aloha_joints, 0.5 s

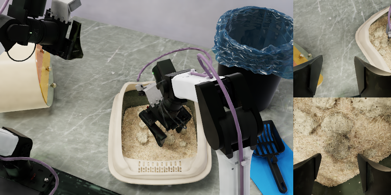R joints 43 109 73 -38 -7 -21, 267 -45 34, 10 26 -96, 90 -43 -2, 73. L joints -9 57 67 -47 5 4, 274 248 275, 78 -21 -60, -25 -97 1, 60. Camera -368 -250 903, 63 27 -73, 38 -92 -2
[-0.153, 0.998, 1.169, -0.818, 0.083, 0.065, 0.69, 0.750, 1.911, 1.276, -0.671, -0.124, -0.365, 0.85]

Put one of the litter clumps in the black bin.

[-0.153, 0.998, 1.169, -0.818, 0.083, 0.065, 0.69, 0.763, 1.945, 1.249, -0.583, -0.125, -0.385, 0.86]
